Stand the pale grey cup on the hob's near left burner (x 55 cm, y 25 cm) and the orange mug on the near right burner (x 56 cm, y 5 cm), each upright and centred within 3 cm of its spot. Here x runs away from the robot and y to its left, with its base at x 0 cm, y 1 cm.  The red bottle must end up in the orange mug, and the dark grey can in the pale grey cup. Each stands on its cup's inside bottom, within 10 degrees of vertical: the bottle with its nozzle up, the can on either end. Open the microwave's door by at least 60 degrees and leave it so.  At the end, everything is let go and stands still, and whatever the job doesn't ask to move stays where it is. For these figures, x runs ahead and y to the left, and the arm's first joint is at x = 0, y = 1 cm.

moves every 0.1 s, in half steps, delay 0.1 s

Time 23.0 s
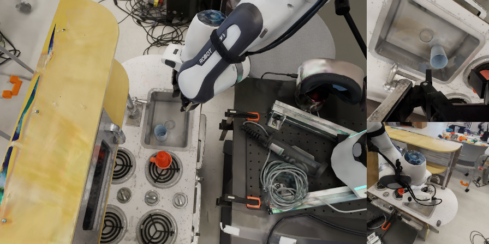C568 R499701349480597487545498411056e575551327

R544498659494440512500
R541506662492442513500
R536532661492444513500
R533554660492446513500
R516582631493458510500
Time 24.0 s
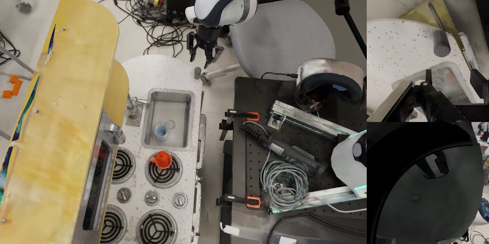C568 R515717392482594470584498445056e588570356

R491508514
R492500516
R492500513
R494502509
R495502506
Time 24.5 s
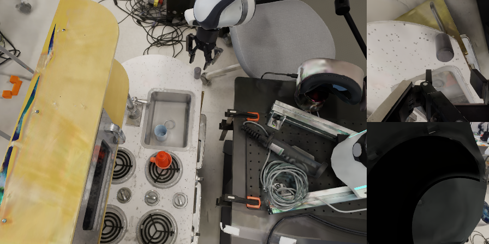C568 R515717393482594471584499446056e587573357

R497504502
R498504501
hold
hold
hold
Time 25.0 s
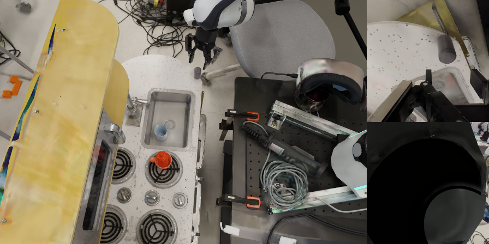C568 R514718394483594471585500447056e587573357

hold
hold
hold
hold
hold
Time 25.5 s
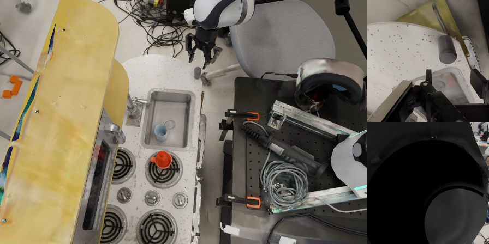C568 R514718394482594471585500447056e588574358

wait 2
R496518501
R491536504
R491552504
R490562507
R497556502
R501546502
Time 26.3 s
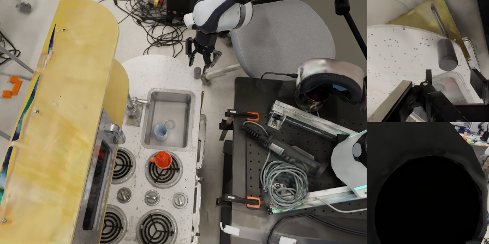C568 R514723393482593469585498447056e587578359

R501530504
R499516508507500502500
R497508512507500502500
R495504514507500502500
R497504512507500502500
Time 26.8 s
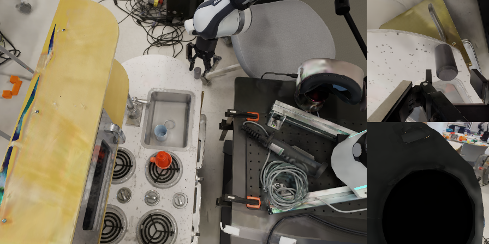C568 R515728392482593469584498446056e586581360

R497504512
R499504508
R501504504
hold
hold
